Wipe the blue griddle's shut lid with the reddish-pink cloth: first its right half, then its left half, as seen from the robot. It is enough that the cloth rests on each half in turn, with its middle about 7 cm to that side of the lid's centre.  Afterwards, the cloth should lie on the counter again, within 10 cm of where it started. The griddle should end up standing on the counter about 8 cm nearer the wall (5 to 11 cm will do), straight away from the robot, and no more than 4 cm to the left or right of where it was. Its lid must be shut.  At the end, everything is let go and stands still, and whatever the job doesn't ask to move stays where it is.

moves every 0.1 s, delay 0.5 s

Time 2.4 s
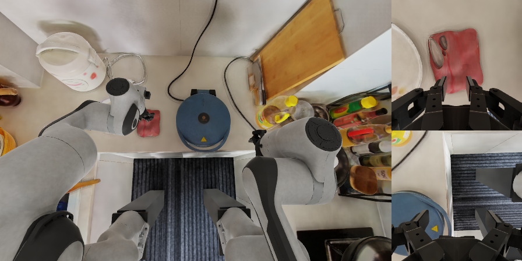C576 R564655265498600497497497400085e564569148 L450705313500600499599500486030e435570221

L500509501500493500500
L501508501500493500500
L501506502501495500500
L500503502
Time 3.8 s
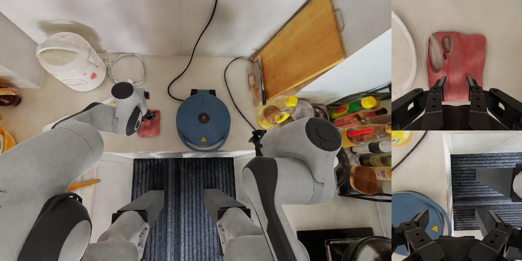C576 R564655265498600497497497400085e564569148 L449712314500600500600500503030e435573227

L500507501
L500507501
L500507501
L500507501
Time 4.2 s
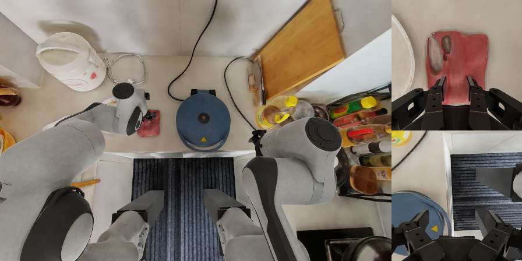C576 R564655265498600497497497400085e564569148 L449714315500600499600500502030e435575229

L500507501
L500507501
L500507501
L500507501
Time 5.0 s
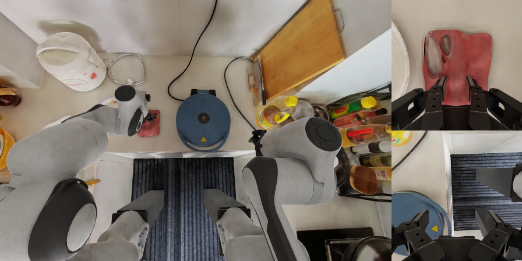C576 R564655265498600497497497400085e564569148 L449719314500600499600500502030e435577232

L500500500
hold
hold
L500502499500500500470
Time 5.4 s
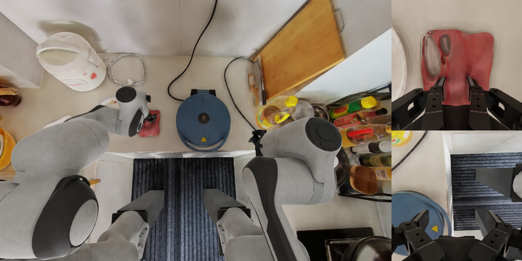C576 R564655265498600497497497400085e564569148 L449721315500600499600500502030e435577233

L500502499500500500470
L500502499500500500474
L500504499500500500483
L500504499499500500487
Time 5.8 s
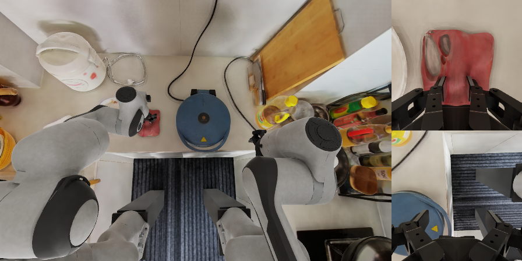C576 R564655265498600497497497400085e564569148 L449721315500600499600500502030e435577233

L500504499499500500487
L500504499499500500487
L500504499
L500504499
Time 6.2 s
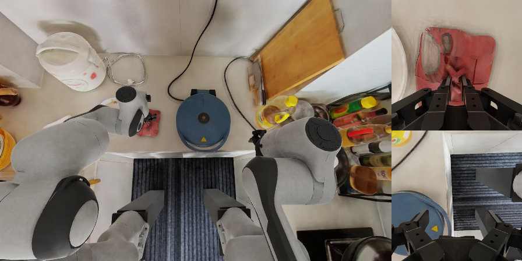C576 R564655265498600497497497400085e564569148 L449720315500600500600500502014e435577233

L500504499
L500504499
L500504499
L500504499
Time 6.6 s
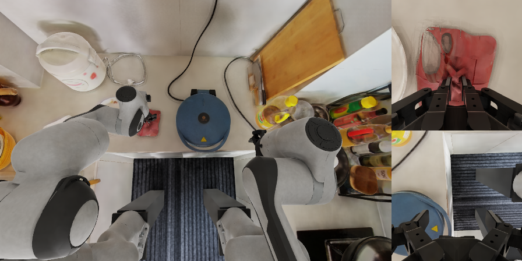C576 R564655265498600497497497400085e564569148 L449720315500600499600500502014e435577232

L500488499
L500471499
L500452499
L500446498
L504449498
L507451499
L524459500
L536468499
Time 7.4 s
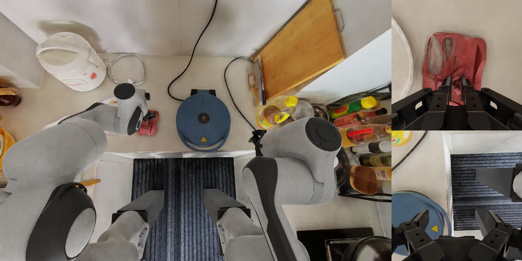C576 R564655265498600497497497400085e564569148 L449710315499600499600501502013e435573226

L543487499
L537496500
L530500502
L532500502
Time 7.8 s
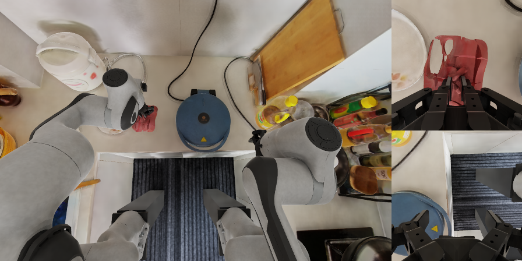C576 R564655265498600497497497400085e564569148 L452689315499600499600501502013e437567215

L535500501
L534500501501501500490
L532500502
L533500502
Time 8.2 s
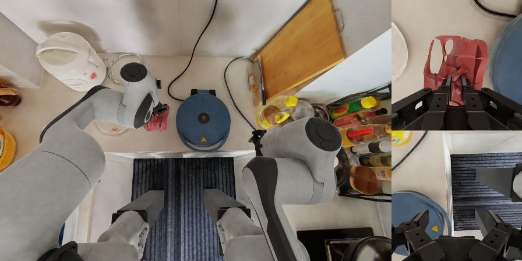C576 R564655265498600497497497400085e564569148 L469685314500600499600500502013e440567214

L534501502
L534501502
L533500502
L533499501
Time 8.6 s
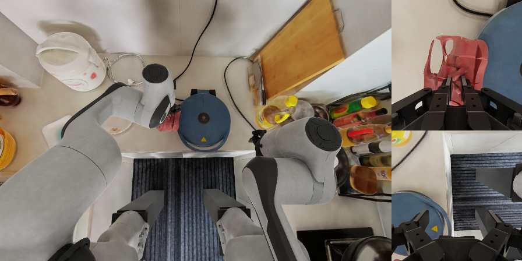C576 R564655265498600497497497400085e564569148 L483685314500600500600500501013e443568216

L534499501
L534500502
L533500503
L534500502
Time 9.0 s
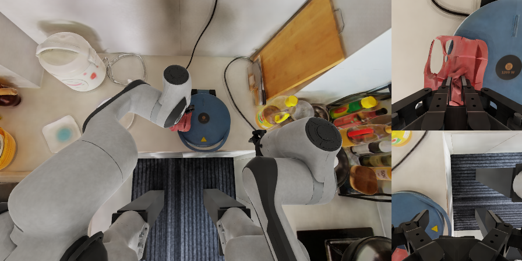C576 R564655265498600497497497400085e564569148 L498686314500600500600500501013e447571220

L534500502
L534500501
L534500502
L534500502
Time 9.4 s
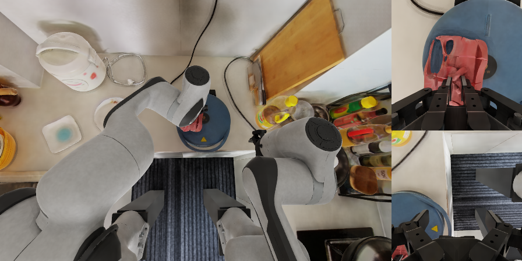C576 R564655265498600497497497400085e564569148 L513686314500600500600500501013e451574224

L532500502
L519501502
L513505502
L511509502
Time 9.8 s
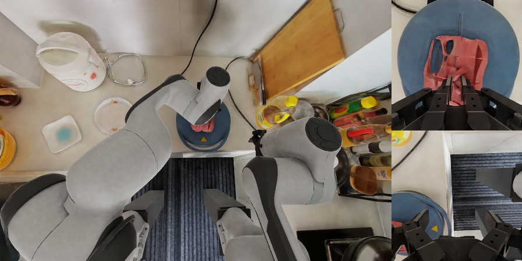C576 R564655265498600497497497400085e564569148 L527686314500600500600500501012e457578228

L515511501
L514509501
L508504503
L504504503
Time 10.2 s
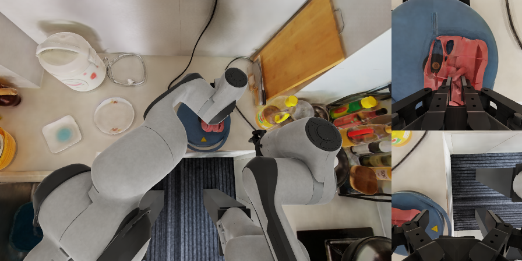C576 R564655265498600497497497400085e564569148 L536687314500600500600500501012e461582232

L502506502
L501508501
L502507501
L502507501
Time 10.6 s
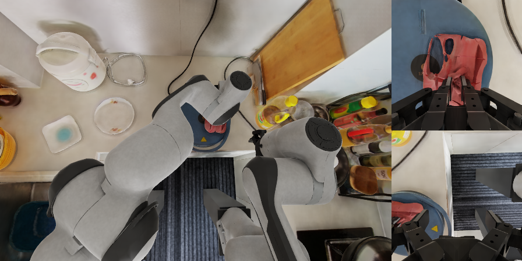C576 R564655265498600497497497400085e564569148 L542691314500600500600500501012e464585234

L502505501
L501503501
hold
hold
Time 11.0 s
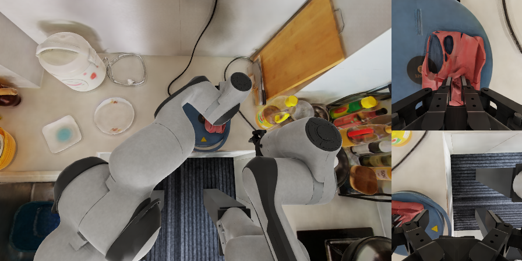C576 R564655265498600497497497400085e564569148 L542694314500600499600500501012e465586235

hold
hold
hold
hold
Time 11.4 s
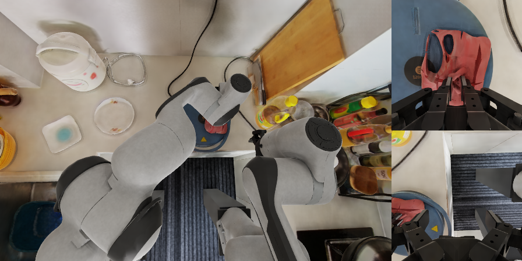C576 R564655265498600497497497400085e564569148 L543695314500600500600500501012e465587235

L490500501
L480500501
L467500500
L462500498
L474501497
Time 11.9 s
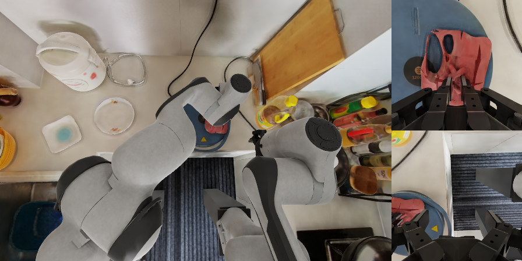C576 R564655265498600497497497400085e564569148 L543695314500600500600500501012e464586235

L475501496
L472501496
L472501497
L475501498
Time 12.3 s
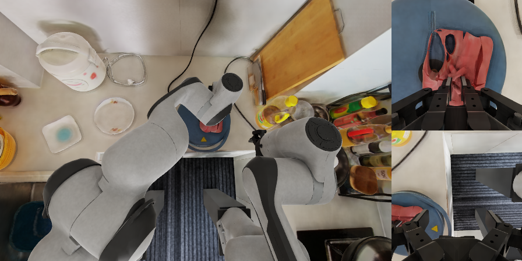C576 R564655265498600497497497400085e564569148 L532695316500600500600500501012e461583233

L482501497
L479501496
L481501497
L489501497
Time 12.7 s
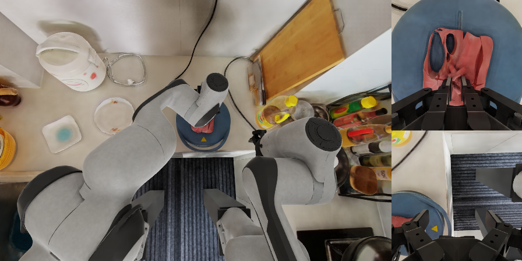C576 R564655265498600497497497400085e564569148 L520695315500600500600500502012e456579230

L492501497
L492500497
L490500498
L491500498
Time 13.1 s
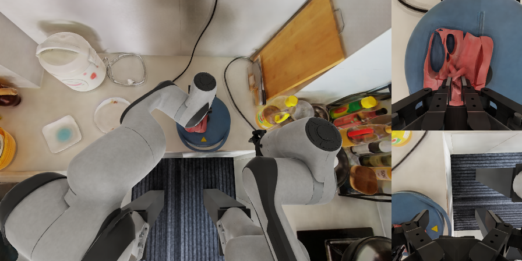C576 R564655265498600497497497400085e564569148 L513695315500600500600500501012e454577229

L492500498
L492500497
L493500497
L496500498
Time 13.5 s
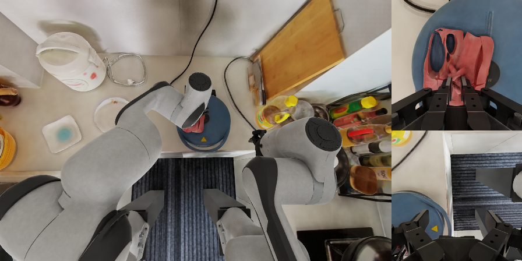C576 R564655265498600497497497400085e564569148 L510695315500600500600500501012e452576228

L499500498
L499500498
L499500498
L499500498
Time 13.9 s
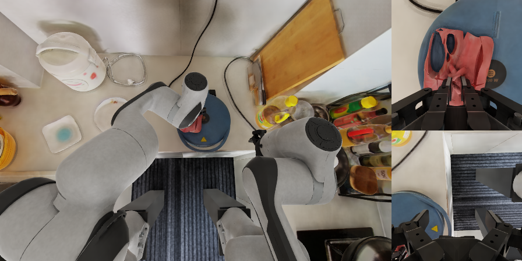C576 R564655265498600497497497400085e564569148 L508695315500600500600500501012e451576227

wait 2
L490493499
L479486499
L469482500
L468483500
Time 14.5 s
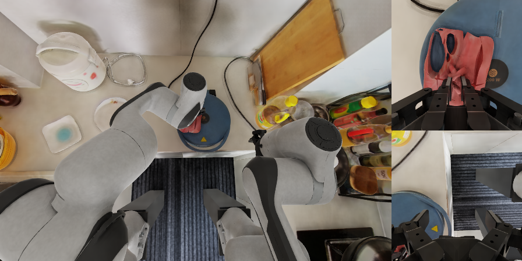C576 R564655265498600497497497400085e564569148 L507695315500600500600500501012e451575227

L473487499
L471493499
L468496500
L468498500
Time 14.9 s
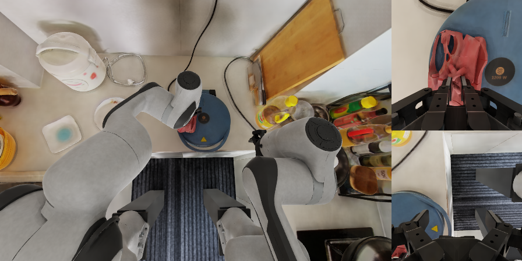C576 R564655265498600497497497400085e564569148 L499691315500600500600500501012e449573223

L469498501
L469497500
L469498500
L469500501
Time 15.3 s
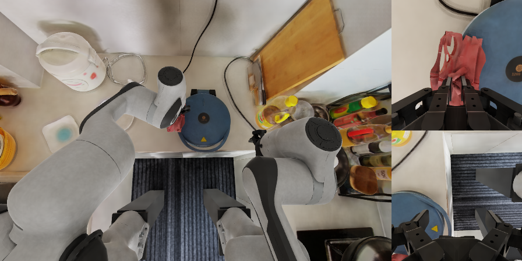C576 R564655265498600497497497400085e564569148 L486688314500600499600500501012e445569218

L469502501
L470502501
L475512501
L482522500
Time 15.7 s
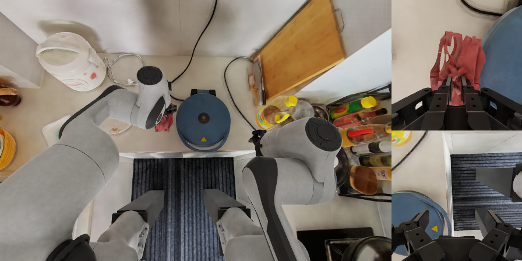C576 R564655265498600497497497400085e564569148 L472688314500600499600500501012e441568216

L487526501
L491528503
L497529504
L500531502
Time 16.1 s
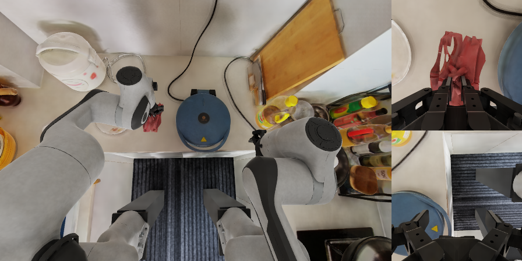C576 R564655265498600497497497400085e564569148 L459690314500600499600500501012e439568216

L496527503
L492517503
L492513503
L494512502
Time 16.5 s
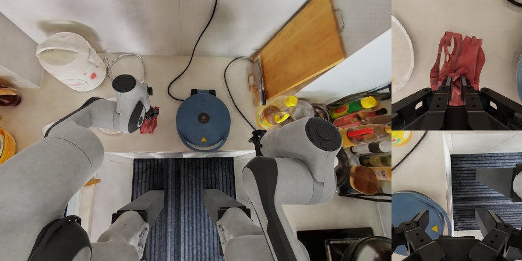C576 R564655265498600497497497400085e564569148 L455703314500600499600500501012e438570221

L496509503
L495506503
L495504503
L495505502
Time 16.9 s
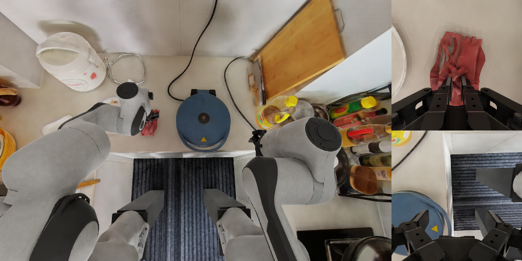C576 R564655265498600497497497400085e564569148 L453713314500600499600500502012e438574227

L495505502
L495505502
L495505502
L497504501
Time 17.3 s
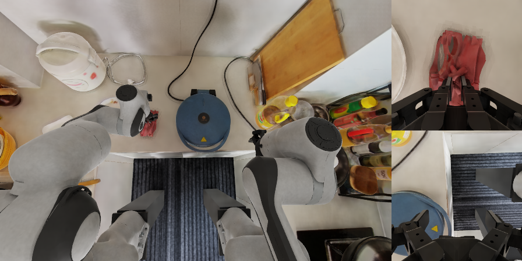C576 R564655265498600497497497400085e564569148 L451716314500600499600500502012e437575229

L498504501
L499503501
L499503501
L499503501
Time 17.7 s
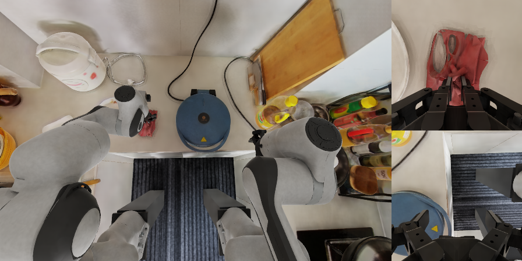C576 R564655265498600497497497400085e564569148 L449717314500600500600500501012e437575230

L499503501
L499503501
L499503501
L499503501
R501506504501503503460 L499501500500500500526
R501512507502505505460 L500498499500500500526
R503523513502506506460 L500494498500501500525
R503528516502505506460 L500490499500501500517
R504529518502505506460 L500485501500500500508
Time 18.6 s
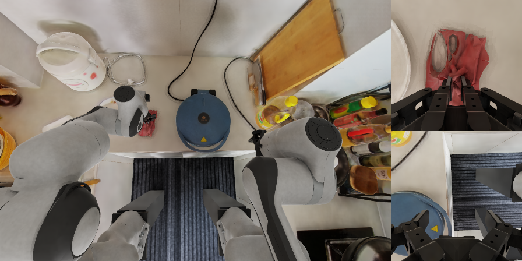C576 R564655265498600497497497400085e564569149 L449717314500600500600500501012e437575230

R504527517502506506460 L501482501
R503526516502506506460 L506476498503506499500
R503528516502505507468 L511472495506513497500
R503529517502505507478 L519480487507515495500
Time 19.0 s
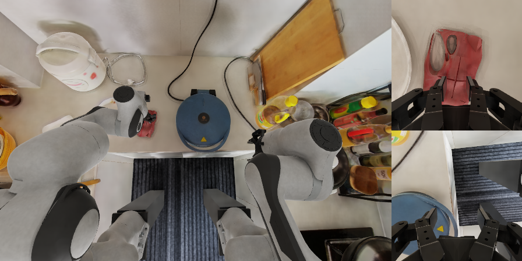C576 R565661269492600500490499401057e565568152 L449716314500600500600500501035e437575229

R503528518502506506488 L523491483507515495500
R502527517502506506500 L527501482507514496461
R502527517503505506500 L527502483508514496461
R501528516503505506500 L526501484508515496465
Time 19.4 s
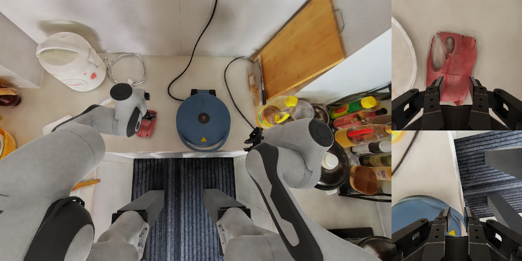C576 R566674276482598504480501402013e567563165 L451707313502600504600498491039e437571223

R500528516502506506500 L526501484507515495475
R497528515502506507499 L526501483507514495484
R498528516503505507499 L527501484508514495493
R496530513503505506499 L527503483508515496500
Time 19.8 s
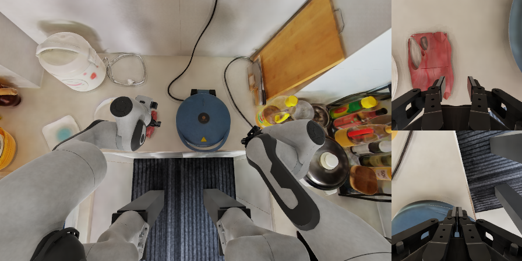C576 R568686283474596509472502404001e568561180 L461706305510599513595495468025e438567215

R495530513502506506499 L528504485507515496500
R493528512502505505499 L525509493507514496500
R494524511502504505499 L520513498506511496499
R495518507502504504499 L515513502504508496499
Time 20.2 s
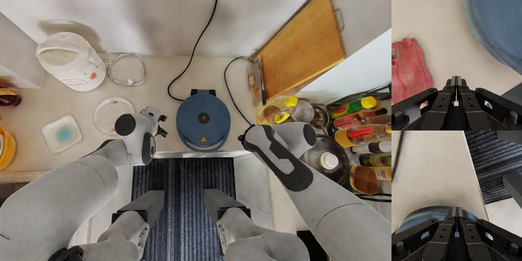C576 R567698289466593515463501407001e568562196 L472707298520596520585493447001e440566213

R495514505502503503499 L512510504504508496499
R496511504502503503499 L509508505505508497499
R497510504501503503499 L508508505504507497499
R498509503501502502499 L507507505503505498499
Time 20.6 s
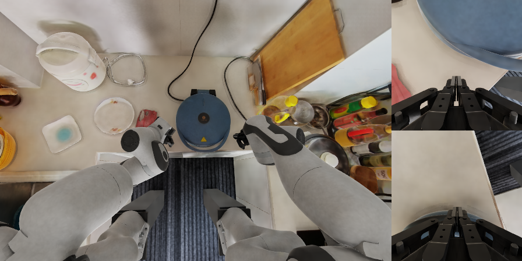C576 R565709293460590519456500410001e566565210 L482711292529593524572496431001e439568217

R498507503501502502499 L506503505502504498499
R497506502 L506502504503506498499
R498507502 L505503505504508497499
R498507503 L504505505505508497499
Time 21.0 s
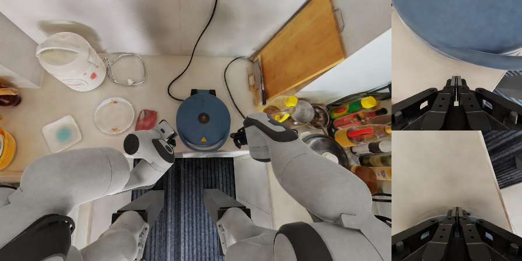C576 R563714294458588523452500412001e564567216 L485715292534591525564497423001e430574227

R498506502 L503505504504506498499
R500503501 L503500503502503499499
L503497502
L503497502
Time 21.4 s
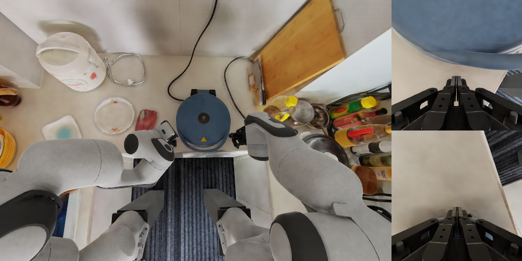C576 R562717295456587524451500413001e563569220 L487717294539589525556499417001e419581235

L502499502
L502499502
L502499502
L502499502
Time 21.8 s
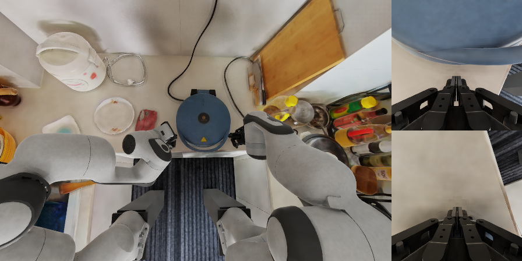C576 R562718295456587524451500413001e563570222 L487719294542587525550501414001e412586238

hold
hold
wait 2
R496501502 L503500502
R491501504 L509500505
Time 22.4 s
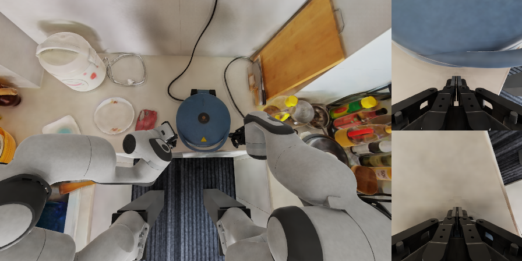C576 R562718295456587525450500413001e563570222 L488719294542587525551501414001e413586238

R488501505 L512499506
R488501505 L512499506
R492499503 L507498504
R494497503 L504496504
R493495507 L504494507
R492494510 L505494511
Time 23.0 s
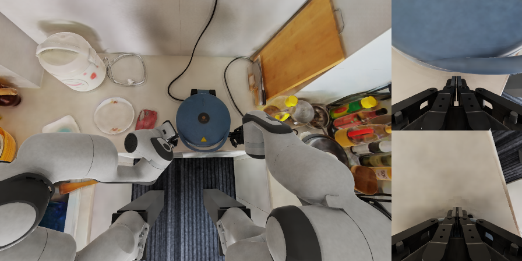C576 R559719297456586525451500413001e562570222 L491719296543587525550500414001e415586239

R492494518 L506494518
R492495523 L507494523
R491496525 L507495524
R490496524 L508495523
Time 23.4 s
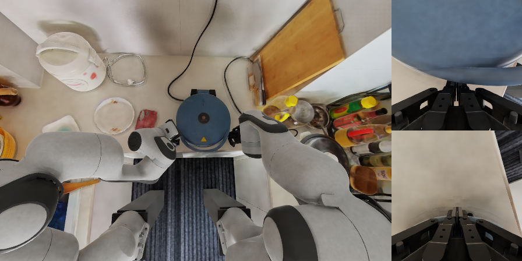C576 R558719297457587524450500413001e561570223 L492719296542587525550500414001e419584239

R489496523 L509495522
R490496523 L508495522
R490495516 L508494515
R492495514 L508494513e505500501
